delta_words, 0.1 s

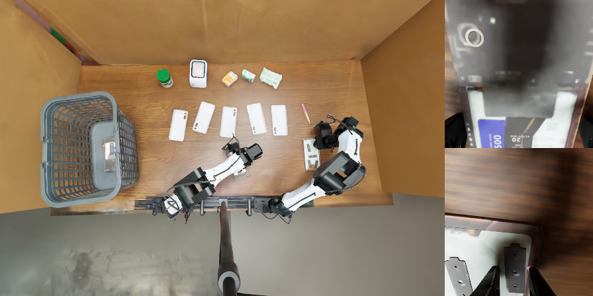R 493 1001 166, -5 100 -1, 99 5 11, 21. L 72 1005 67, -2 100 -1, 95 2 33, 82. Camera 1019, 0 99 15, 100 0 0

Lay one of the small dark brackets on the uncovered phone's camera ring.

R left 1 down 3 near 1 tipnear 1 close 8 L right 1 up 1 near 1 tipaway 0 open 10
